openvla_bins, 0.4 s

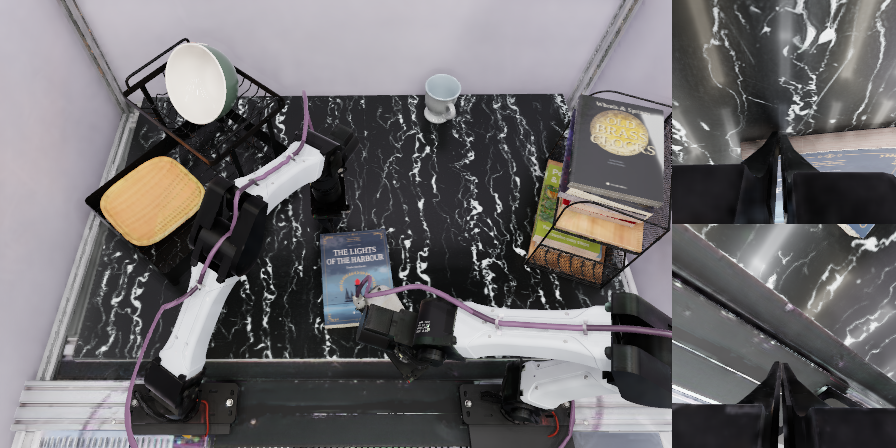R 131 256 902, -11 30 95, 78 -56 27, 0. L -6 4 1101, 11 43 89, 99 -9 -8, 0. Camera 975, -1 -50 -86

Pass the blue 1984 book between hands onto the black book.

128 128 128 128 128 128 0 120 142 120 125 108 110 0
